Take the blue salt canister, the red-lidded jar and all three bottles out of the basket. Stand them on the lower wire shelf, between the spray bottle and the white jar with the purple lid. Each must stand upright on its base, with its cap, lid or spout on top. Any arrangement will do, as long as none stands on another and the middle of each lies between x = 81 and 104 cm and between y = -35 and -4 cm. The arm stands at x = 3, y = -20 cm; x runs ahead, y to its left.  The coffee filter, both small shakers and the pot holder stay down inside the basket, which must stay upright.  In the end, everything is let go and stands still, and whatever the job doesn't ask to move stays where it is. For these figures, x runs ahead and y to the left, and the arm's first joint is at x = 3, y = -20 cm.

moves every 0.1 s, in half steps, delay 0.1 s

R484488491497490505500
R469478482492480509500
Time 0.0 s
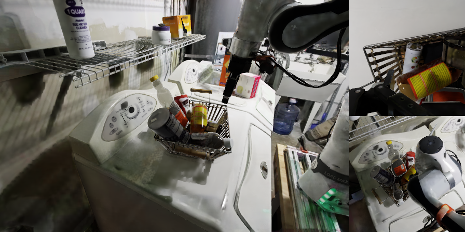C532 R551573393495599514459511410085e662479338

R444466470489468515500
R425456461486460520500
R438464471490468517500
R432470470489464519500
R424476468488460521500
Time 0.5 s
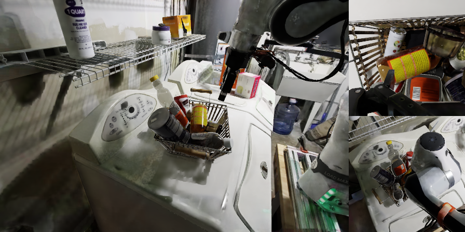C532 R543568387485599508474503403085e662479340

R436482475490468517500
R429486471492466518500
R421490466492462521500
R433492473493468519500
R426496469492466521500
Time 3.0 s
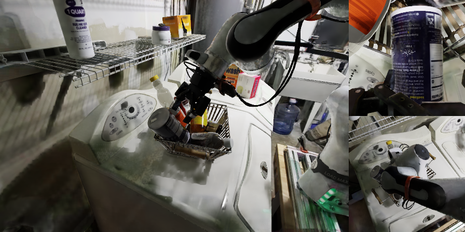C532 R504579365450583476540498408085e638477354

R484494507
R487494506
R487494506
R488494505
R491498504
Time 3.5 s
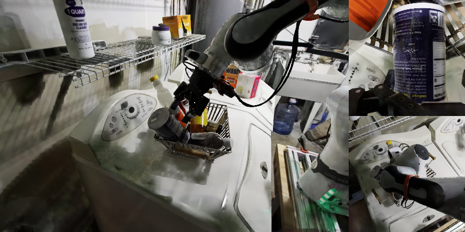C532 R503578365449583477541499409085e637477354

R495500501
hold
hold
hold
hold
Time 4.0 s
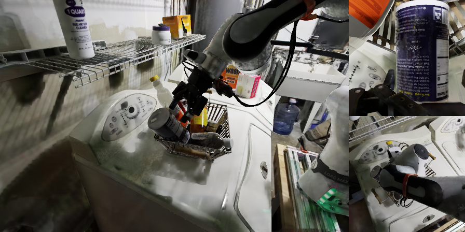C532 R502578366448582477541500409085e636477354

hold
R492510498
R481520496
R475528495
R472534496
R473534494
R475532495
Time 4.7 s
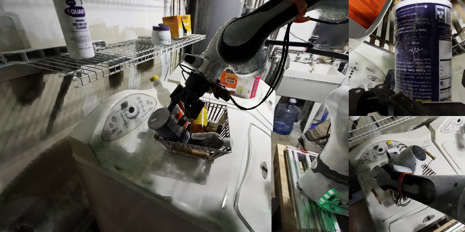C532 R499582365448582476541500409085e632477354

R480528495
R481524496
R483520497
R485518498
R486518496
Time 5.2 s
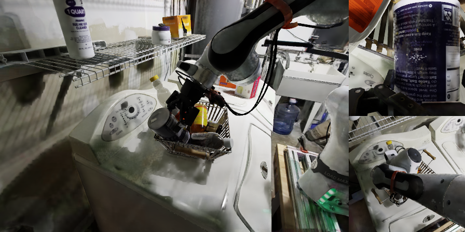C532 R496587364448582477541500409085e626478352

R486518496
R490512497
R492508498
R496502500
hold
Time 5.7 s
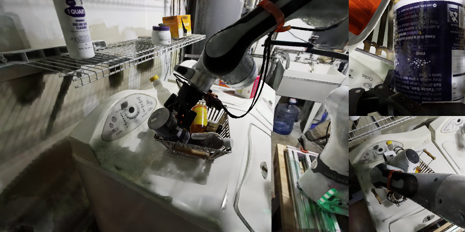C532 R494589363448582477541500409085e623479352

R498498499500498500460
R498500499500498500460
R500500500500498500460
R500500500500498500460
R500500500500500500460
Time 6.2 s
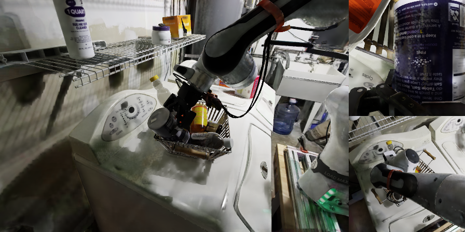C532 R494589363448582477541500409082e623479352

R500500500500500500460
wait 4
R503484502
R508468502
R513438505
R518410508
R526388508
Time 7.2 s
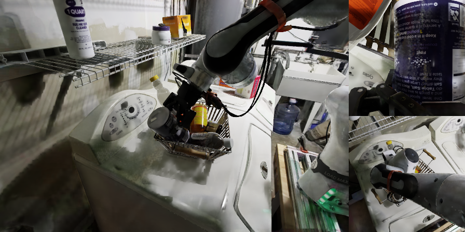C532 R494587364448583478542502409082e624479352

R534380506494502499490
R534410501494502499490
R530442496495502497490
R525472493
R521490491499502495490
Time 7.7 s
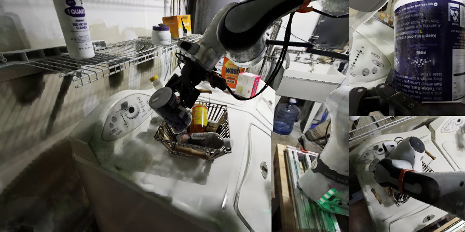C532 R495572366447581477542502409082e634477354

R521496491
R520496493
R519494495
R515492497
R511492497
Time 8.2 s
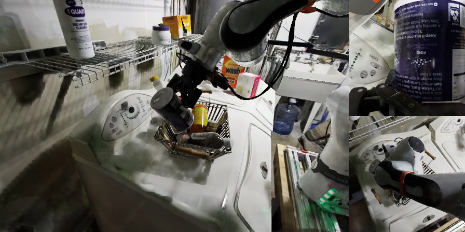C532 R497572365449583477542501409082e635477354

R505494499
hold
hold
R497504501
R497504501
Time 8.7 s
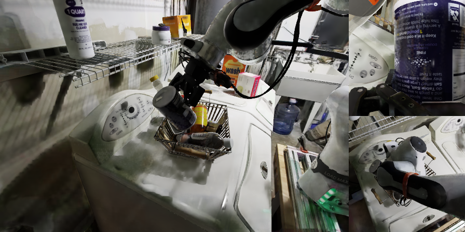C532 R499571365449583477542500409082e638477354

R497502501
R496502500
R495502501
R496502502
R496502502
R496502502
R495462509501510505490
R494424515503518511490
R491378527504528516490
R493346535506534522490
R494336554504538525490
R493338568505538528490
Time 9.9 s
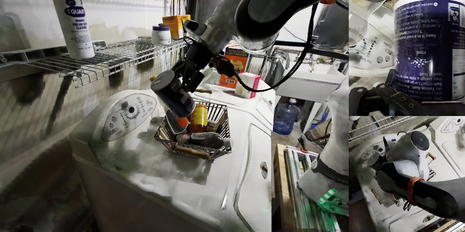C532 R497556369442580486529505404082e643477353

R487352587503538527490
R481366600503538527490
R469380614503538527490
R461392620503538527490
R456412613504532525490
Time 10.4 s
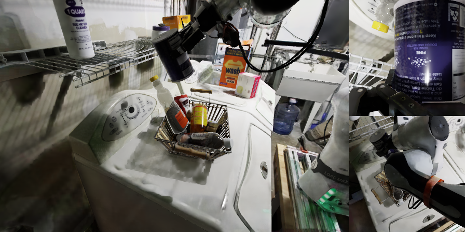C532 R495530386428569503505509401082e651477350

R451432601503528523490
R447446592501524522490
R452462571502518517490
R449464572502518517490
R446464577502518517490
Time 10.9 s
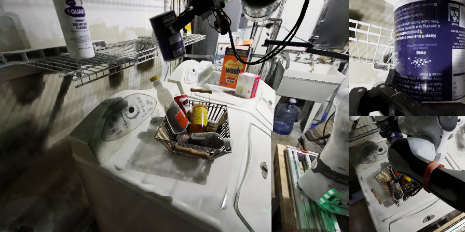C532 R490519403422560516488510401082e646476351

R443460587501520519490
R449468577502516517490
R445470579501518519490
R441472582500518521490
R435470589499520522490
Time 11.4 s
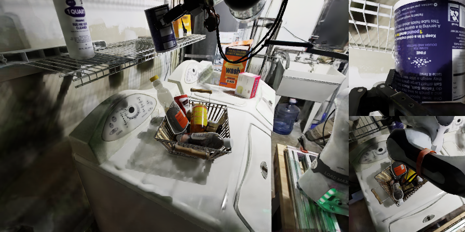C532 R483514415419553525477510403082e638477353

R443474575501516519490
R437476577501516519490
R431478580501518522490
R425476586499518525490
R434480575501516522490
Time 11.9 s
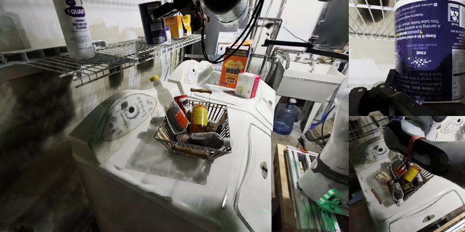C532 R475511428417545532466506406082e627478356

R429484575503514518490
R424484576506514517490
R418484582505514519490
R429486570506512517490
R423490569506508513490
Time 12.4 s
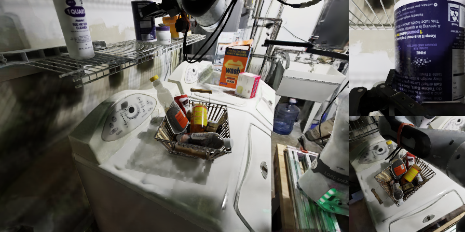C532 R465510440416537539458501409082e613483360

R417492568506506510490
R411490571507504508490
R422490559505502507490
R416494558501502505490
R410496556
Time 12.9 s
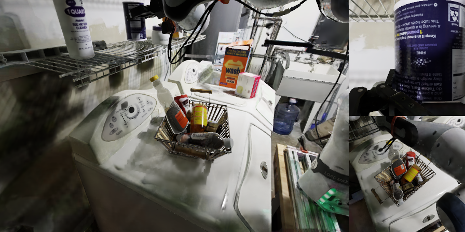C532 R454510450416533543455501411082e600491366

R401496556
R415494548
R425512542504500505490
R435522532505500503490
R447528525
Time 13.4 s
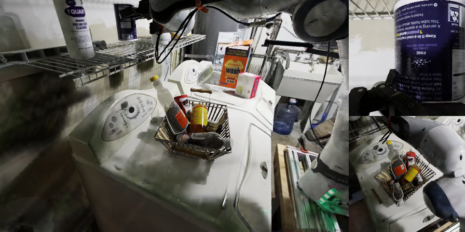C532 R442513458416533543454500411082e589501371

R459528515
R470524508
R480518502
R484510500504498505490
R487506499504498505490
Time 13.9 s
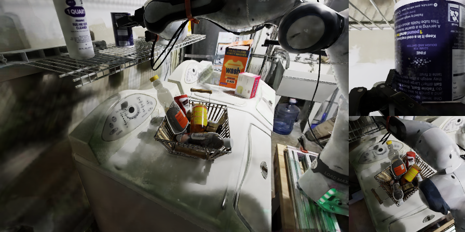C532 R438520461416534543454500411082e584507374

R489508498507498504490
R489514498508498502490
R488520497508498502490
R489520498507498500490
R490520497507498500490
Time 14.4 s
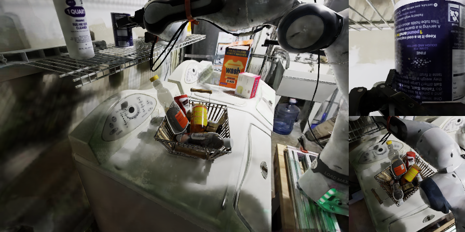C532 R438520461415532543454498411082e584508375

R490520497505498499490
R490520497505498499490
R490520497505498499490
R490520497505498499490
R492520498
R494520499
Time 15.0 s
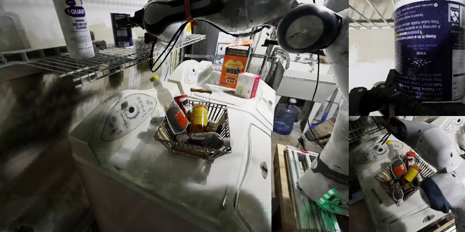C532 R437520461415531543455500411082e584508375

R494520499
R496520500
R496518500
R496518500
R496518500
R496518500
R496518500
R496518500
R496518500
R497510501
R500502500500500500490
R500502500500500500514
hold
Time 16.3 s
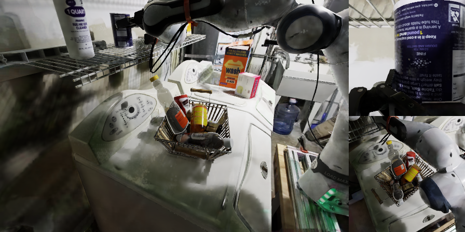C532 R437520461415530543455501411082e584508375

hold
hold
R503488499
R503480499
R503480499
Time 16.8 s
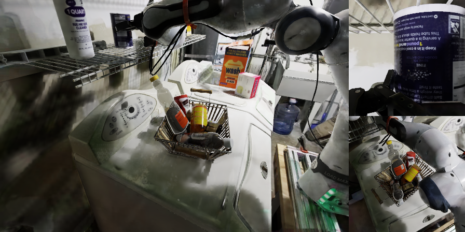C532 R436523461415531543455501411085e583509375

R504484498
R504490498
R504494498
R504498498
hold
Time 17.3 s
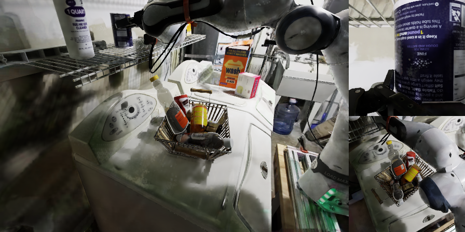C532 R437520461415530543455501411085e584509375

R503504499
R501506498
R510502494
R517498491
R531490483
R545482475
R565480464498500496500
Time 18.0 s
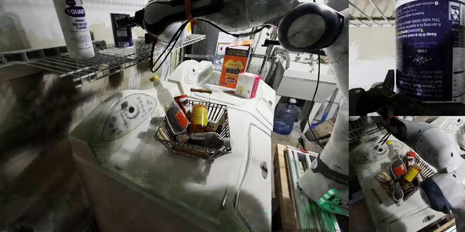C532 R438519460415530543455501411085e585506374

R582480455497498494500
R581484456495498493500
R587496449494498490500
R593506443492498486500
R597516436491498483500
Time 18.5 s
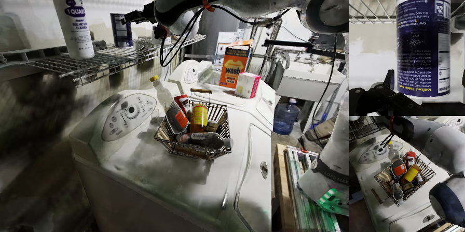C532 R449514454415532542455501411085e595495370

R598526430490496481500
R599534428490496478500
R599538428488498477500
R576532449489500482500
R574536448487500483500
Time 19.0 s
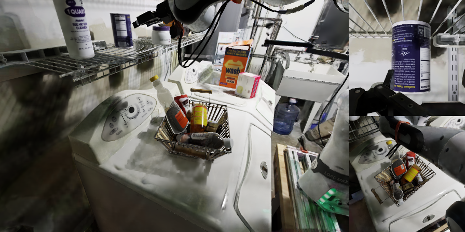C532 R463517443418542539458503409085e609485362

R572540447486500485500
R576546440487500483500
R561534454489500487500
R563536451487500486500
R563540446487500486500
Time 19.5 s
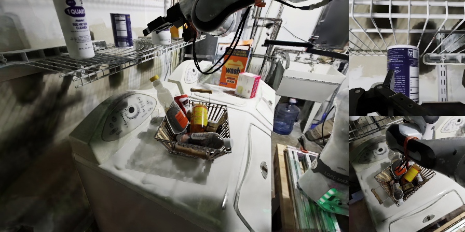C532 R473523434421550536460502408085e620480358

R570544439487500483500
R555534453489502487500
R556536451489502487500
R558540448489502487500
R563550439488502484500
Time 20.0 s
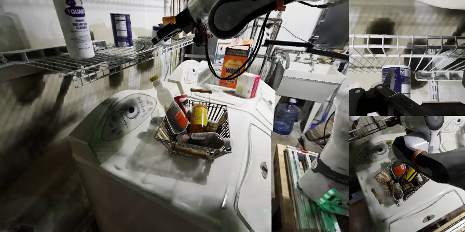C532 R482530425425558532462502408085e630478356

R549536455491502488500
R553538457489502487500
R555542458489504487500
R559552451488504484500
R547538463493504489500
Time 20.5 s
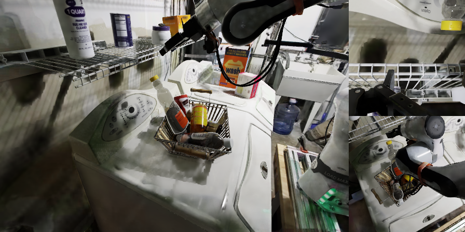C532 R490538415430566527464500407085e637477354

R547542463494504487500
R548548461492504486500
R553558457491504483500
R541542468493504489500
R538548471494504487500
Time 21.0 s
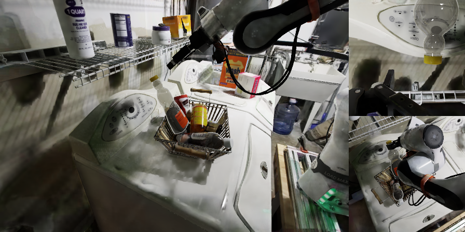C532 R498548406435572523466498406085e643476352

R535554472492504486500
R534560469492506486500
R527550474493506489500
R519544479493506489500
R513536489494506490500
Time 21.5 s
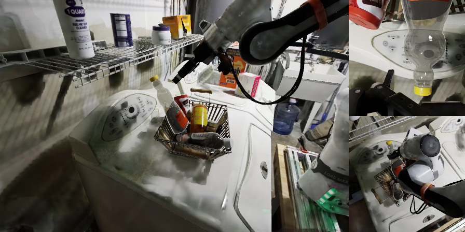C532 R503559399440578519467497406085e644476351

R507532492496506491500
R503530495495506493500
R498528496495506493500
R496526500494506494500
R494524499496506495500
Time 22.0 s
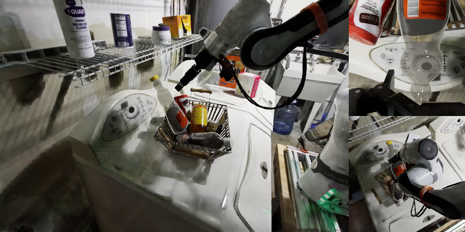C532 R505565397444581517467498406085e644476351

R492522498496506495500
R492522498496506495500
R491516499495506497500
R491512499495506497500
R490506501497506498500
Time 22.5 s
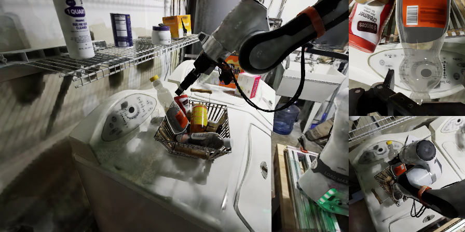C532 R506568396446582517468498405085e642476352

R492504502496506500500
R491502504496506500500
R491502504496506500500
R491502504497506498500
R491500504
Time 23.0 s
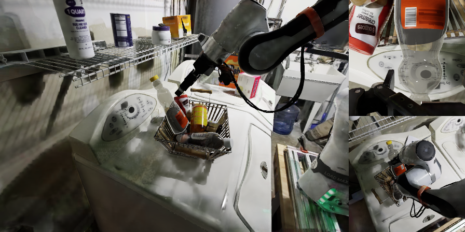C532 R505569396446583516467497406085e642476352

R492498507
R494496506
R497498505
hold
hold
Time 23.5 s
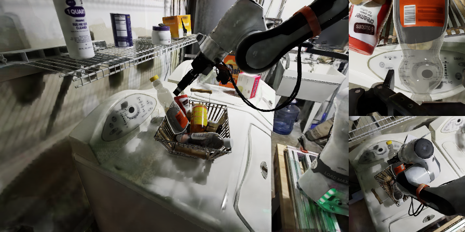C532 R504569396447583516465496407085e640476352

hold
hold
R484522507
R465546512498500496500
R465544512
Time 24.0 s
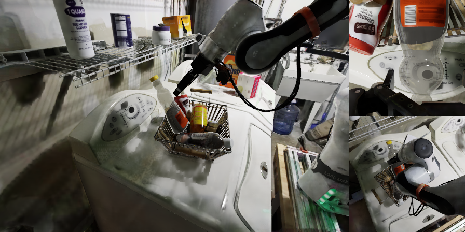C532 R504570397448584516465496406085e639477353

R453556514
R447560516497500501500
R445560515
R447560516
R454550515
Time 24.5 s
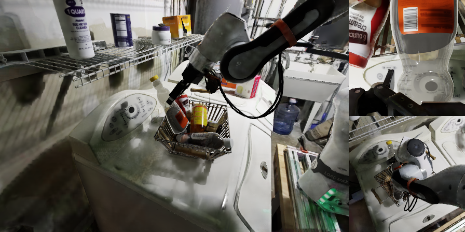C532 R498580398451586515463495407085e628478355

R461540515
R474522513
R482508511502496504500
R489498507502496504500
R493494505501496505500
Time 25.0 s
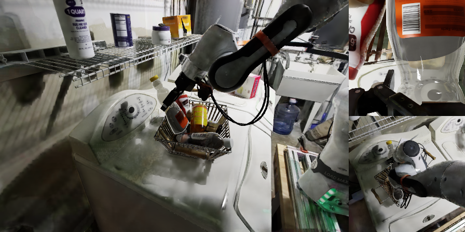C532 R493587400451586515463496407085e619480356

R495496504501496505460
R495498504502496504460
R496498502502498504460
R497500501501498503460
R500502500501498503460
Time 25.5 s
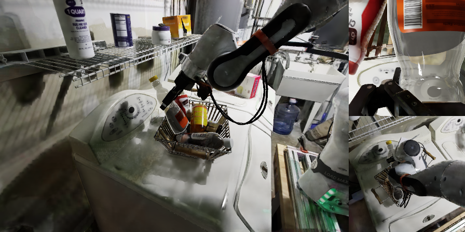C532 R492586400450585515464495407068e619480356

R500502500502500501460
R500502500502500501460
hold
hold
hold
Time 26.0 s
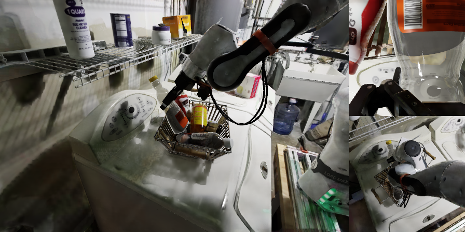C532 R492586400449585515465495407068e619480356

hold
R500486500
R501468498
R503438499
R503410499
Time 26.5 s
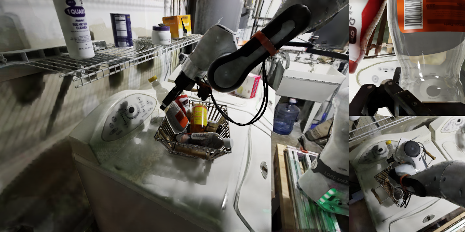C532 R492586400449585516466497406068e619480356

R502382501
R502364504
R508388502
R512422503
R515452502
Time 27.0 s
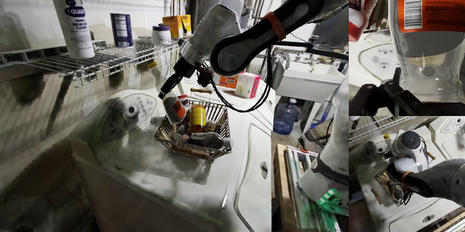C532 R491573400448584516466497406068e625479355

R512470503
R511474504
R511472504
R510472503
R506474501
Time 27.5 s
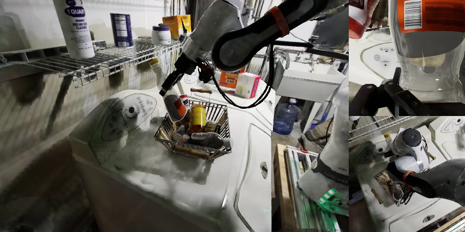C532 R492570400449585515465496406068e627478355

R503482499
R501494498
hold
R498508499
R498508499
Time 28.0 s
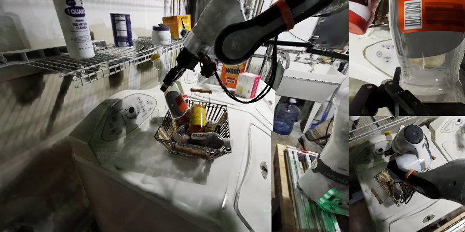C532 R493567400449585515464496407068e629478355

R498508499
R498508499
R498506499
R498504499
hold
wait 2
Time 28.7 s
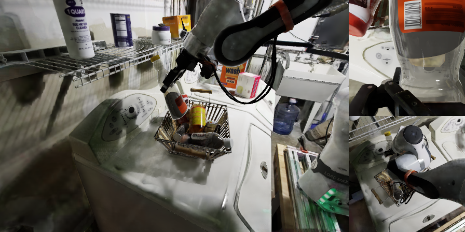C532 R493568400450585515465496407068e629478355

hold
R496462502
R495424501
R492378502503502506490
R494346503506502510490
R491332504509504517490
R490332506510506519490
R480338511511506520490
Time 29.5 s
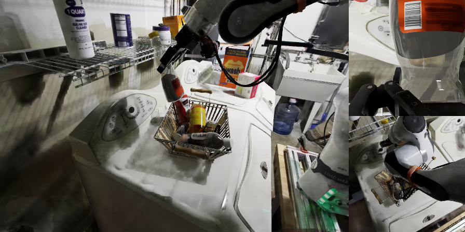C532 R489546401443580519464497407068e634477353

R470346515511506520490
R452354523512506519490
R436362530514508520490
R414376541513508521490
R392388551513508521490
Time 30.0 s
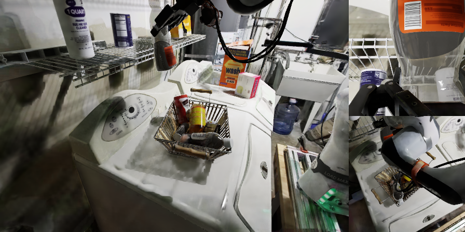C532 R483518404433569528461499408068e637477352

R383416555511506520490
R377438556512506519490
R378454555511504518490
R404468542508502514490
R405472540508502514490
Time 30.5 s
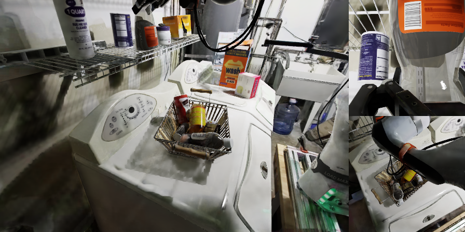C532 R468505412427559535457500410068e625479355

R404472542510502515490
R395470546511502518490
R411476539508502514490
R407482541506502513490
R402486545506502510490
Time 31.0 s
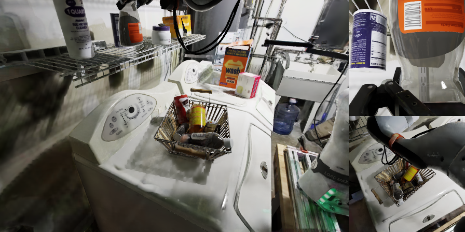C532 R455502419424553538455501410068e612483359

R393484549506500510490
R408486539505500507490
R404492539503498506490
R400498537
R397500538
